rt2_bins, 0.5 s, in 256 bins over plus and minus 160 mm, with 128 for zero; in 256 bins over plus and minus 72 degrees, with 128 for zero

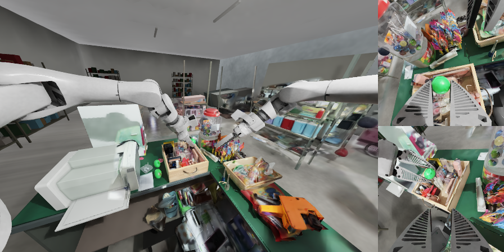R 565 -145 225, 12 63 -77, 72 -59 -37, 47. L 617 15 201, 49 -38 -79, -87 -33 -38, 42. Base. Camera 53 24 566, 91 2 -41, 4 -100 4

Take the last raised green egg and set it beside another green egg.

0 74 81 94 122 103 171 193 146 241 129 153 146 141 174 128 128 128
